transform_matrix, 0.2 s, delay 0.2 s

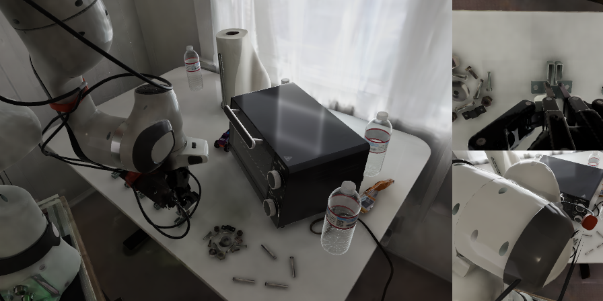R 320 -6 41, -2 -2 -100, -31 95 -2, 11. Camera 190 -541 647, 35 70 -62, 86 -51 -9
matrix: -0.950 -0.311 -0.020 0.320 -0.310 0.950 -0.024 -0.006 0.026 -0.016 -1.000 0.041; gripper: 0.011

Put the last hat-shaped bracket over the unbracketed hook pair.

matrix: -0.950 -0.311 0.000 0.327 -0.311 0.950 0.000 0.003 0.000 0.000 -1.000 0.039; gripper: 0.000
